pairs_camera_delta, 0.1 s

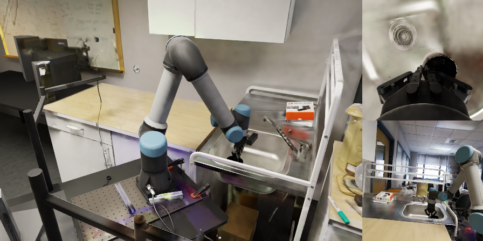R 300 205 1409, -1 90 44, -56 36 -74, 9. Camera 748, 0 -90 -44

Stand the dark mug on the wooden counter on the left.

position x=+2 y=-21 z=-11 rotation rx=+0.0 ry=+0.1 rz=-0.2 grip=-9
